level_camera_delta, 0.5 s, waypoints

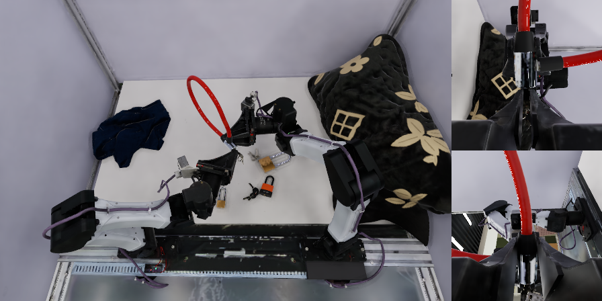R -24 707 454, -100 2 -5, 2 100 -2, 25. L -9 705 391, 26 2 96, 2 -100 1, 8. Camera 965, -4 87 50, 100 4 0

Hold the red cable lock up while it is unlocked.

R502519497494499484475 L492530499486499526492
